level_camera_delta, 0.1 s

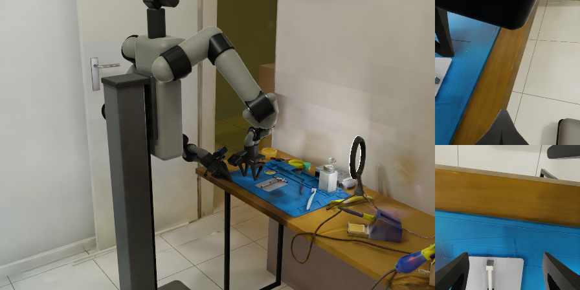R 130 773 1762, 0 100 0, -68 0 74, 56. L 50 779 1736, 75 54 -39, -58 25 -78, 0. Base. Camera 837, 0 34 94, 100 0 0

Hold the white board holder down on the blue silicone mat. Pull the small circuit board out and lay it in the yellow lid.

R500500500500500500501 L500500500500500500500 B510499500
